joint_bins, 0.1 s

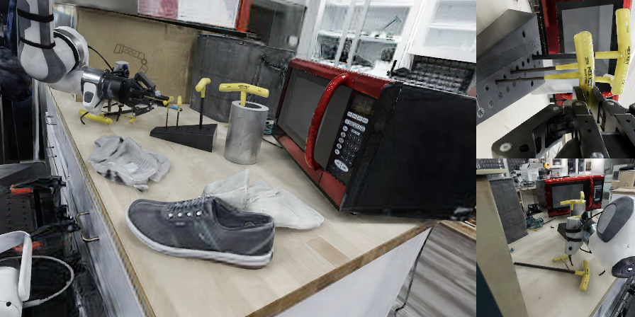R joints 13 21 33 -143 -99 85 -106, 488 125 111, 77 -63 -7, -1 -13 99, 13. Camera 141 -653 306, 60 71 -37, 79 -59 17

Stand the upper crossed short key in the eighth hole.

128 128 128 128 128 128 128 1
